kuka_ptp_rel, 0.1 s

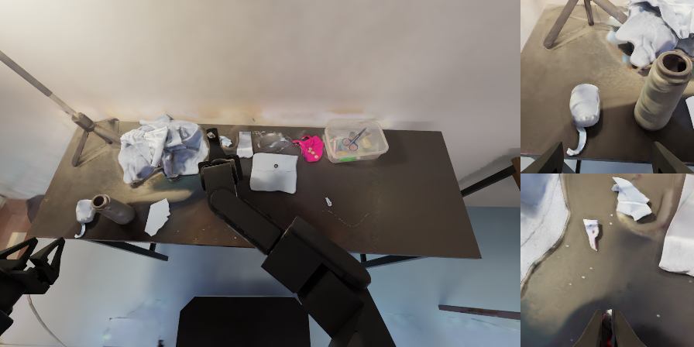R joints -39 4 58 -74 -31 -40 58, 539 24 50, 58 15 -80, 23 -97 -1, 7. L joints -31 -44 7 129 40 22 -33, 308 357 149, 87 1 -50, 1 -100 0, 55. Camera 229 -97 659, 43 2 -90, 1 -100 -2

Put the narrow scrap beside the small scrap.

R: PTP_REL {A1 -1.21, A2 -0.17, A3 -0.12, A4 1.72, A5 -0.74, A6 1.25, A7 -0.19}
R: GRIP(4.7)
L: GRIP(55.7)
